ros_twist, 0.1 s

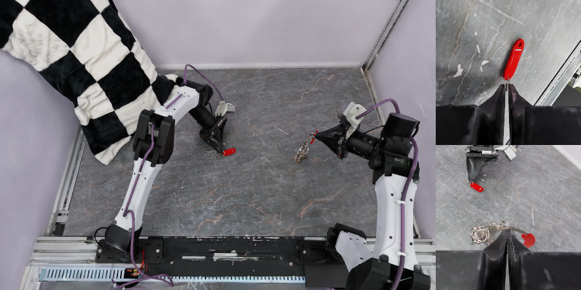R 264 -243 253, 61 75 -26, 79 -60 12, 1. L 352 33 21, -39 -61 -69, -37 -58 73, 3. Camera -164 9 963, 49 3 -87, 1 -100 -3

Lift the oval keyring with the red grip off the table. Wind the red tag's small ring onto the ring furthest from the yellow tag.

right_twist: {linear: {x: 0.000, y: 0.000, z: 0.000}, angular: {x: 0.00, y: 0.00, z: 0.00}}
right_gripper: {position: 0.000}
left_twist: {linear: {x: -0.011, y: 0.003, z: 0.041}, angular: {x: -0.09, y: -0.14, z: 0.18}}
left_gripper: {position: 0.000}
